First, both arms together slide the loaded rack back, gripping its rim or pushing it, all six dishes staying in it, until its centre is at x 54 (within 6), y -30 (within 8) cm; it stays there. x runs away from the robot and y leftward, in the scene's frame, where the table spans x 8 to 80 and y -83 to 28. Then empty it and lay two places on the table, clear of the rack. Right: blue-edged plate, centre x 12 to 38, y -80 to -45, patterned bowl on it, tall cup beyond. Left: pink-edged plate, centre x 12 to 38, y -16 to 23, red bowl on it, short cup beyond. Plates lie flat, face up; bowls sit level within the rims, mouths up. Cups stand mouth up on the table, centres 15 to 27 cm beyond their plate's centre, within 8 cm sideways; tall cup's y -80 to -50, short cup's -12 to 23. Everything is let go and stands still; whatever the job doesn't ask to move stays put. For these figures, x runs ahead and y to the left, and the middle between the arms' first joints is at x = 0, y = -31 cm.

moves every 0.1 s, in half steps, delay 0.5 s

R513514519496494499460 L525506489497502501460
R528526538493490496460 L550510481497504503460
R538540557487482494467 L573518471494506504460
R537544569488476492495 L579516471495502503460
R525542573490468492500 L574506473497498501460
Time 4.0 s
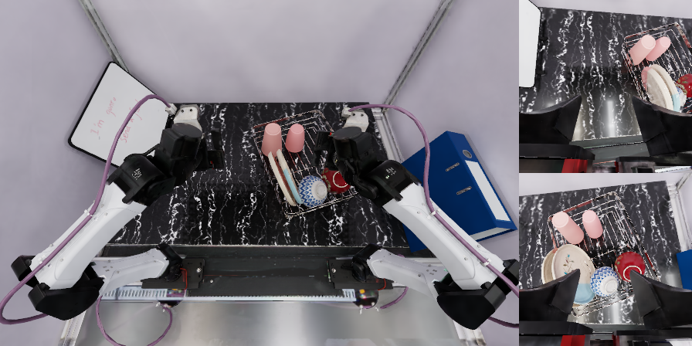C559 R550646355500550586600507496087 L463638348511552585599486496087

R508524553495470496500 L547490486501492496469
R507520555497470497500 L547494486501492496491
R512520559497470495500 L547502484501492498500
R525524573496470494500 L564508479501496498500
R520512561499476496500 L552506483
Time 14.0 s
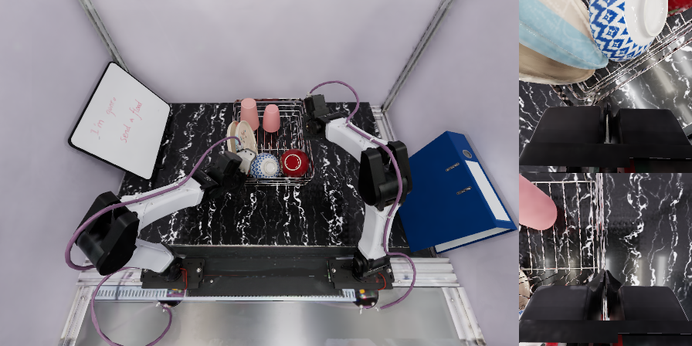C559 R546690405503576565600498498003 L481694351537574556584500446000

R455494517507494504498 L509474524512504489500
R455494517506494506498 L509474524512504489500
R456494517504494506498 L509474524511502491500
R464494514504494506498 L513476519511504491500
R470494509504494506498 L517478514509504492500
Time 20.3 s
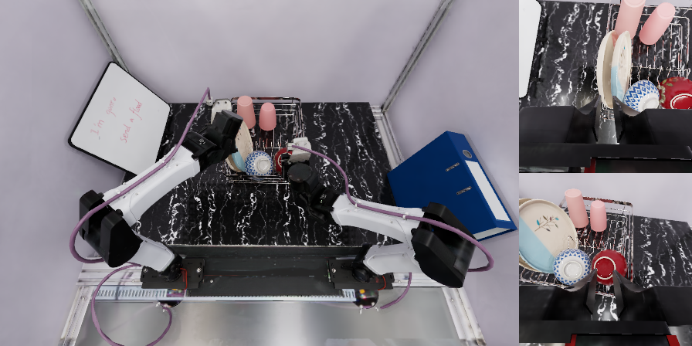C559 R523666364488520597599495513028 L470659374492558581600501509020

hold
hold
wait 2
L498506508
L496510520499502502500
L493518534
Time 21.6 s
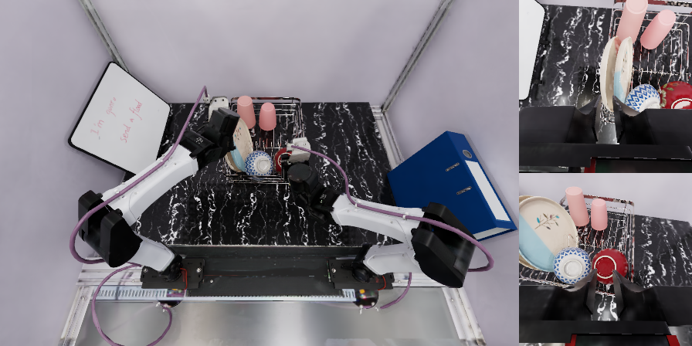C559 R522667364488521597599495514028 L468658377491556583599500510020

L510526522497504501500
L512528521495504503500
L510532520495504503500
L510532520495504503500
L509522518
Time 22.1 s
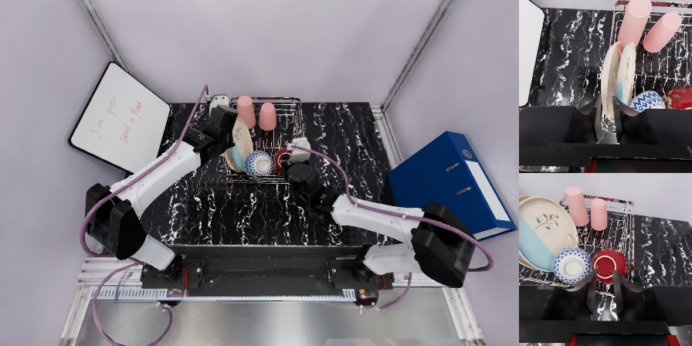C559 R522667364488521597599495514028 L467661381491556583600502509020

L511518512
L510518509
L510518508
L510518508496504501500
L510518508496504501500
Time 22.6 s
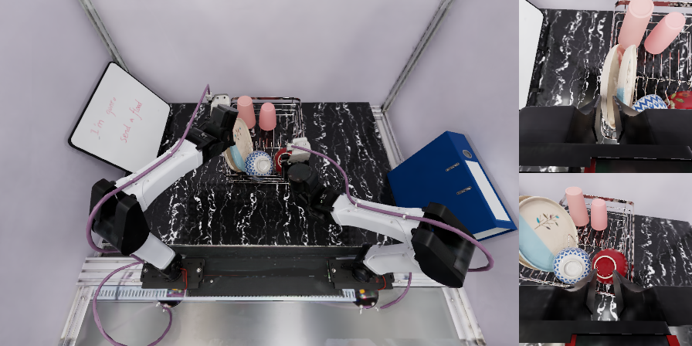C559 R522667364488521597599495514028 L467663384491556583600503509020

L509518505
L510512503
L510504501
L510500501
L508498501
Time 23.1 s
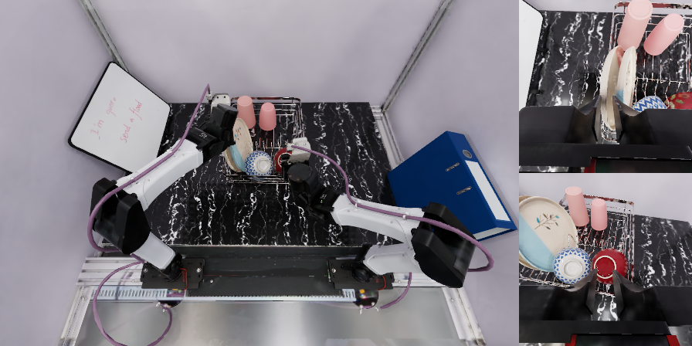C559 R522667364488521597599495514028 L467663385491555583600503509020

L508498501
L508498501
L508498501
L506498500
L504498501
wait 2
L509498499
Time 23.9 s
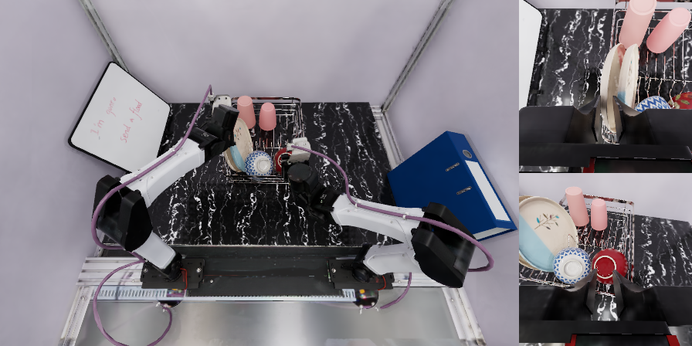C559 R522667364488521597599495514028 L467665385491557582600505508021

L513498498500500500500
L511498497
L511500497
L509500497
L509498497
L509500497
L509500497
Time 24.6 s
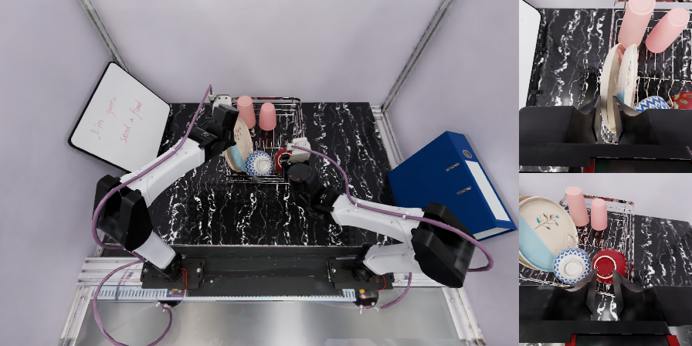C559 R522667364488521597599495514028 L468665386491557582600504508021

L509500497
L509500497
L508500496
L505500497
L503502497
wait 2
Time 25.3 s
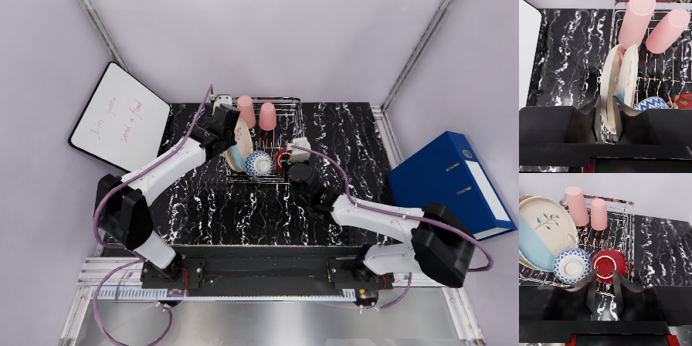C559 R522667364488521597599495514028 L468665386490557582600505509021

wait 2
L499504497
L497508497499500497500
L493512496497500495500
L490518497498498493500
L491518495498500493500
L491516495498500493500
L489514494
L489512494
L487512494
L487512494
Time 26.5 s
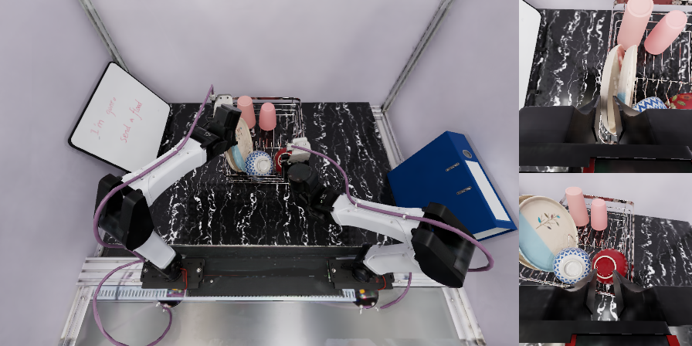C559 R522667364488521597599495514028 L469665386491556582600503509021

L487510494
L489504496
L490496499
L490494499
L490494499
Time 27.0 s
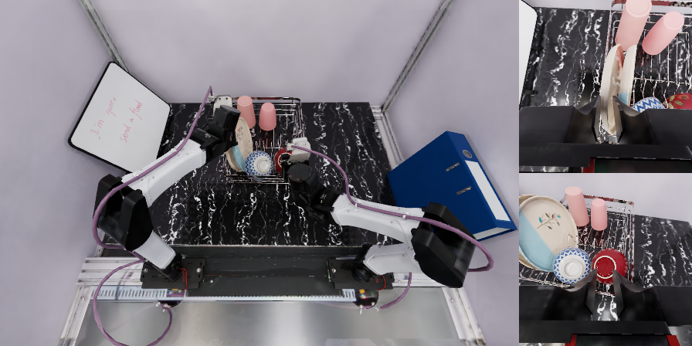C559 R522667364488521597599495514028 L469666386493556583600501508021

L492494499
L494494500
L493494502
L494494500
L493494502
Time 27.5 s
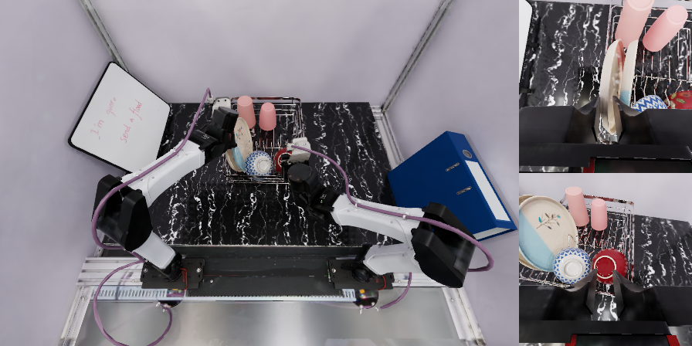C559 R522667364488521597599495514028 L469668385494558581600499508021

L494494500
L495494503
L497494503
L499496502
L499496502
L501496503
L501494503
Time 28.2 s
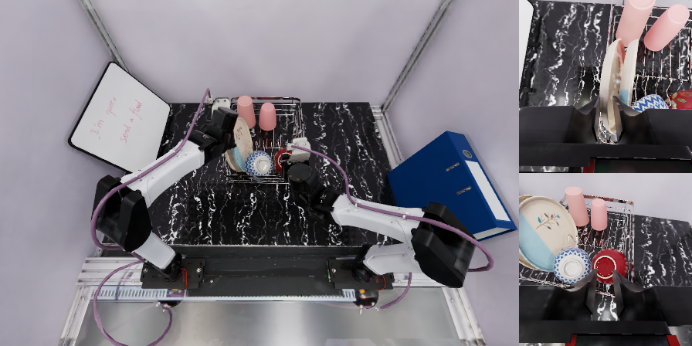C559 R522667364488521597599495514028 L468668385493558581600500508021

L501496503
L501496503
R492500499 L498496506502500501479
R484500499 L494494506502500501479
R473500498 L496496507501500498486
R463506496 L498496506501500498488
R456514494 L501496504501500498488
